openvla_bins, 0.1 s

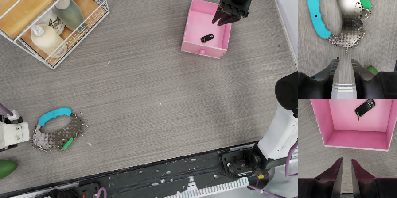R 208 -238 632, -16 -2 99, 93 32 15, 16. L -365 105 585, 44 8 90, 23 95 -20, 16. Camera 745, 1 -17 -99

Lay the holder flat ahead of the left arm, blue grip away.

128 128 128 128 128 128 48 128 128 128 128 127 128 48
